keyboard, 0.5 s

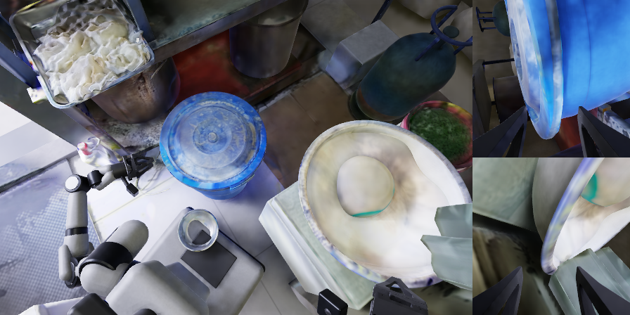R 278 475 -95, 53 73 44, 2 -52 85, 48. L -334 883 278, 85 36 39, -34 93 -14, 46. Camera 1324, 0 95 32, 100 0 0

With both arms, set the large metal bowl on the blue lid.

R> z2 L> d37 r38 s11 i4 e8 l1 x1
